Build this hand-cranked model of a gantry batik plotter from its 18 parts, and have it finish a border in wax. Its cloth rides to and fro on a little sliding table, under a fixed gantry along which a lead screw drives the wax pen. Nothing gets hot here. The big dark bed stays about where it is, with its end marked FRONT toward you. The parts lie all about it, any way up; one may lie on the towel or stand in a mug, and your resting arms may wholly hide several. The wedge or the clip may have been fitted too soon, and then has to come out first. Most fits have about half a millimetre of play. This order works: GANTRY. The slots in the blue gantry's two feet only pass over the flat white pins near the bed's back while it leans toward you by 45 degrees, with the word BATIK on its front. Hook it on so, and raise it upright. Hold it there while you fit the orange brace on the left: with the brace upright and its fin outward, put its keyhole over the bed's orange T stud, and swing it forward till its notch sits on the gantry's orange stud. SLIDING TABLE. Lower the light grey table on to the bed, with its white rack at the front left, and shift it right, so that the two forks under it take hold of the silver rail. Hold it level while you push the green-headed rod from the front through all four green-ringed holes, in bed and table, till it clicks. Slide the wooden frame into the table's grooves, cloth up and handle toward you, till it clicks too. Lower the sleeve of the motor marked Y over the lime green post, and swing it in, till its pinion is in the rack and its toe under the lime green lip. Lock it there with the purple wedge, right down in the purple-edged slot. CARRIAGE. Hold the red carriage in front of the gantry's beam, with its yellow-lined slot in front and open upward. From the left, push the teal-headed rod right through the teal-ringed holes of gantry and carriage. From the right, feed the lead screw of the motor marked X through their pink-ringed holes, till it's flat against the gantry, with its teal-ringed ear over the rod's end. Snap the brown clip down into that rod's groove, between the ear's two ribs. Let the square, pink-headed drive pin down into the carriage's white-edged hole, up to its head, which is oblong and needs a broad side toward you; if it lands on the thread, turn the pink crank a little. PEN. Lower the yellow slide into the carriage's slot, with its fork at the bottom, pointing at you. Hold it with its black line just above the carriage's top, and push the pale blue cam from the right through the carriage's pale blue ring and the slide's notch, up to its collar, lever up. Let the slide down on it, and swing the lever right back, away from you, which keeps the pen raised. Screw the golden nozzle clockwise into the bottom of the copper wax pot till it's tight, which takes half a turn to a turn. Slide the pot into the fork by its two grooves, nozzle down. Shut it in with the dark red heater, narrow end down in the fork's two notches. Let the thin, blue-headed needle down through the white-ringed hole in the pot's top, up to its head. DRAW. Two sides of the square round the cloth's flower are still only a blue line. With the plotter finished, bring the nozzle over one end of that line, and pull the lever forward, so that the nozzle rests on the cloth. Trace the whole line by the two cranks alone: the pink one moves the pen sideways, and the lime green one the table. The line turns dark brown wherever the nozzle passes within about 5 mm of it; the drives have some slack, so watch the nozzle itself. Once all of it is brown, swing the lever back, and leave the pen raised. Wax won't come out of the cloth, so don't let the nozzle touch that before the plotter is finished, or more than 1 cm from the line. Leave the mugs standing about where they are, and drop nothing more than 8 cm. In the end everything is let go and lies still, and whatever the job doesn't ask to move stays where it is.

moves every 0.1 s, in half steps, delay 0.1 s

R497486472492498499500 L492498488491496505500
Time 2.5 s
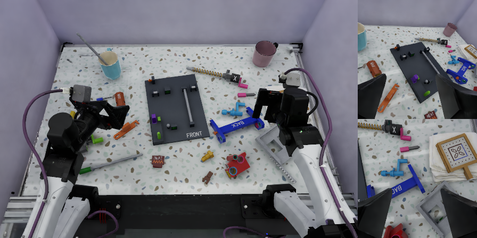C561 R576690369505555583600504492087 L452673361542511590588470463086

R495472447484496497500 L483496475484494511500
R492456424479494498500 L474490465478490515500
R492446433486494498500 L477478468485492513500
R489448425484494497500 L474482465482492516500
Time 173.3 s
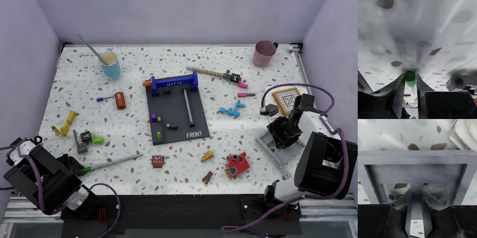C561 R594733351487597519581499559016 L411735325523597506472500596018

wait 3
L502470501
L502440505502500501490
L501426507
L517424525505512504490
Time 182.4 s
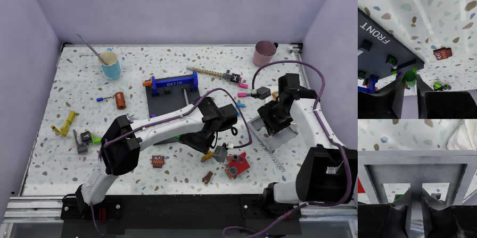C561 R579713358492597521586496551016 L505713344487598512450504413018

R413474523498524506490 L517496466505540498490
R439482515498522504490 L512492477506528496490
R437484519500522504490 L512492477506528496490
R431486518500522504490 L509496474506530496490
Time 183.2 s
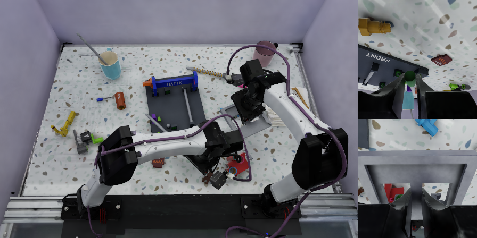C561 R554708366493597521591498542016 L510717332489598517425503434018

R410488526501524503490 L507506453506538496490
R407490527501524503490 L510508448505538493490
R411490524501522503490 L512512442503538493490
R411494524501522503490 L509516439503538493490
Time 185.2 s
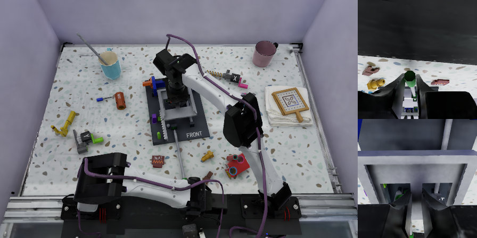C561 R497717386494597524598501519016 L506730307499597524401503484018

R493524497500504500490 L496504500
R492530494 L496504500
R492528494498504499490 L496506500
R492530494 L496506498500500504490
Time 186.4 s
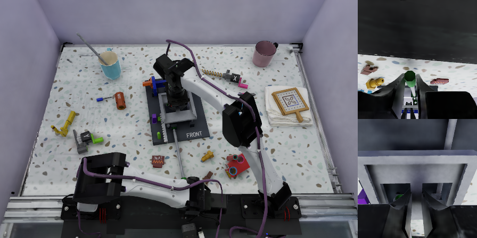C561 R497723385496597522598500518016 L505731307497597525401502484018

R494500498
R497496501
R499496502
R501494503 L504498500
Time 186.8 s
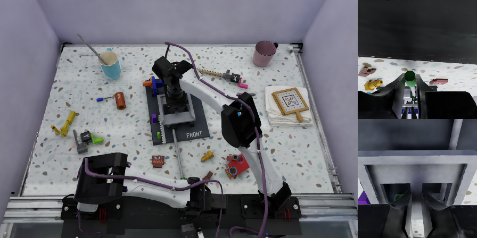C561 R497724384496597522599500517016 L505731308496597525401500484018

R502494501 L504498500
R502494501 L504498500
R502494501
R502494501
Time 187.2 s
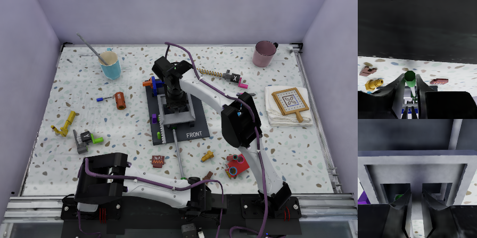C561 R497724385496597523599500517016 L505731307497597525401501484018

R500494500
R502494501
R501494507501498507490
R499496513501496513490
R506504511502496512490
R506504511503496508490
R515496515504498506490
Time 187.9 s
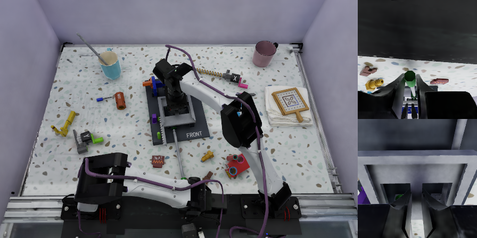C561 R497728384495598521598501518016 L505731307497597525401501484018

R521488518506498502490
R525484517
R521480518
R512486512504500502490
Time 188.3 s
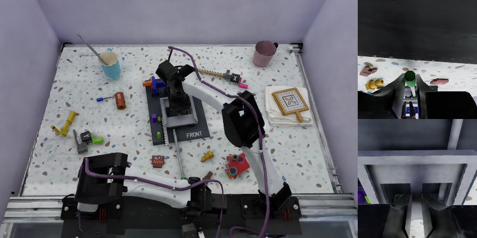C561 R500729384495598522598501518016 L505731307497597525401501484018

R505490509
R505496504500500500490
R504500502
hold
R503500503
R505500504
R505498504
R507498505
R507500505
R505500504
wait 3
L498502504498502499490
L497502507
L498502506
L496502505
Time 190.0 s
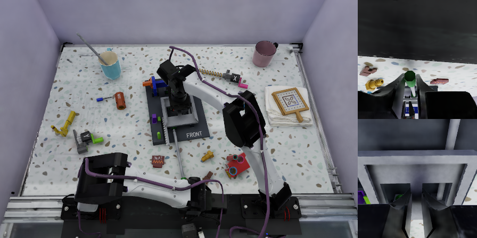C561 R500729385495597522598501518016 L505731308497597525401501484018

L497502503
hold
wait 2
L496502500
hold
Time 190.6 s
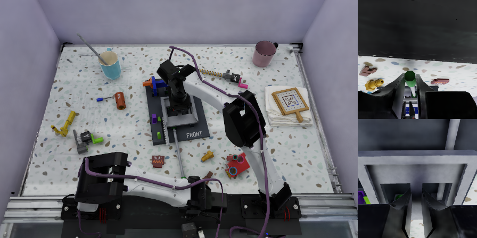C561 R500729385495597522598501518016 L505732308496597525401500484018

hold
L503496499
L503494499
L503496499
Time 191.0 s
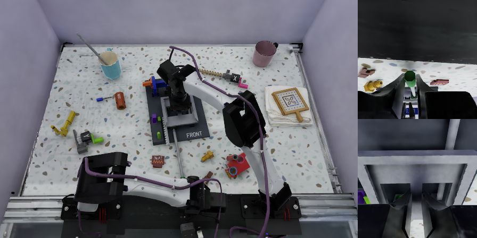C561 R500729385495597522598501518016 L505731308497597524401501485018

hold
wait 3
L499498506502502501490
L499498513
L499498513
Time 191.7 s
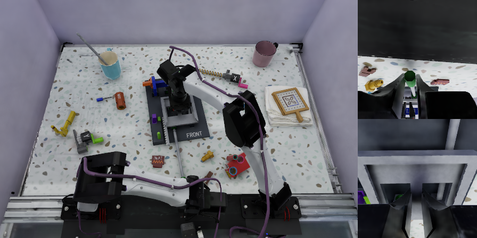C561 R500729385495597522598501518016 L505731308497597524401501485018

L498498514
L498498514
L497498516
L496498518
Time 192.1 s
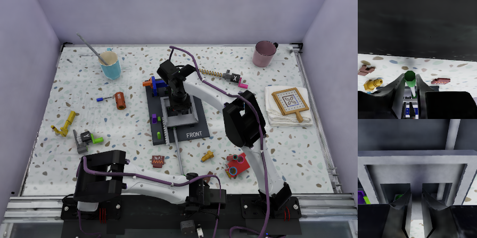C561 R500729385495597522598501518016 L505731310497597524401501485018

L496500514
L498500506
hold
hold
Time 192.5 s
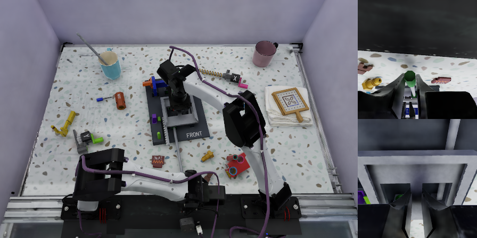C561 R500729385495597522598501518016 L504731312497597524401501485018

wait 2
L499500513500502500490
L498500521
L499500523
L499500523499502497490
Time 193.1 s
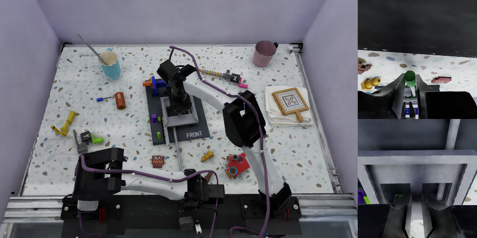C561 R500729385495597522598501518016 L504731314497597524401501486018

L498500521
L498500519
L501500518498500499490
L499502517
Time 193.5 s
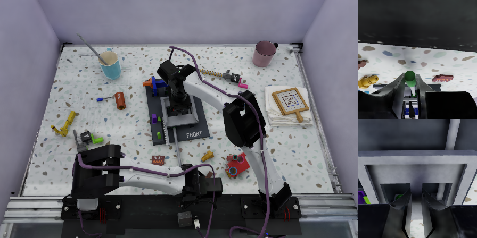C561 R500729385495597522598501518016 L503731317498597524401501486018

L499500513
L500500509
L500500504
hold
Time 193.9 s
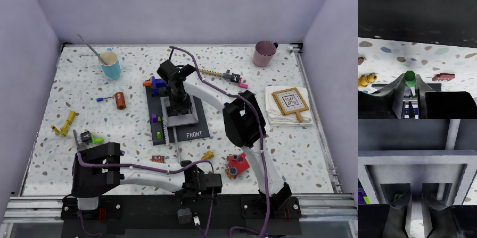C561 R500729385495597522598501518016 L503731319498597524401501486017

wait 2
L500500515
L499500528498502499490
L498500539
L498500540
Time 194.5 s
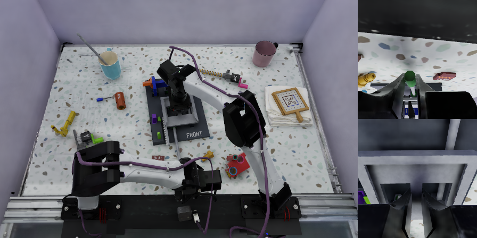C561 R500729385495597522598501518016 L503731322498597524401501486018

L496500540
L496500540
L497500527
L500500524
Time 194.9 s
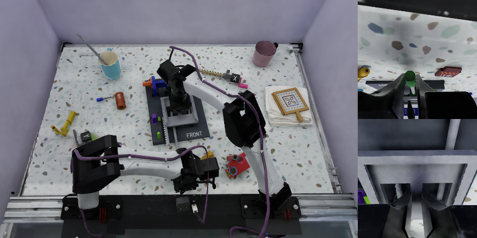C561 R500729385495597522598501518016 L501731329498597523401501486017

L503500519499500497490
L505500518
L508498517
L511498516
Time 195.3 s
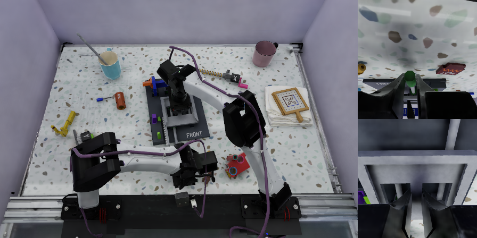C561 R500729385495597522598501518016 L501731332498597523401501485018

L511496514
L507498509
L502498505500498500490
L501500503
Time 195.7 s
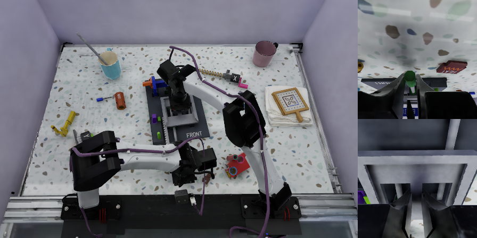C561 R500729385495597522598501518016 L501731333498597523401501486018

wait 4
R500500500501500498514 L507500518501500498490
R500500500501500498510 L515500535499502497490
R505500493497500497509 L511498550
R506500485493502495500 L510500557
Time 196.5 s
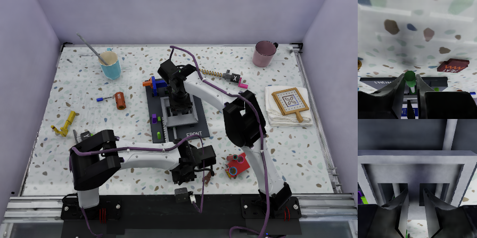C561 R501729385496597522598500518026 L500731336498598522401502485018

R498472490496500500500 L506502557
R489442500498498504500 L505502559
R488438502 L507502549504504500490
R513434499500498504500 L508502547504504500490
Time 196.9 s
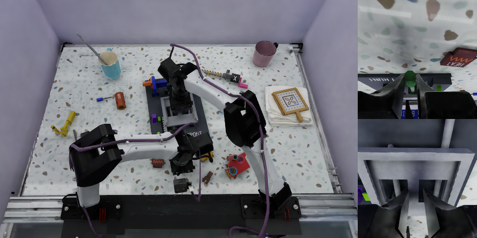C561 R501724386495597522598501520026 L499731343499598520401502485018

R539444491497496503500 L508502547506502501490
R543456486497496503500 L507502544
R551458487498496506500 L507502544506502501490
R552468490500494509500 L506500542
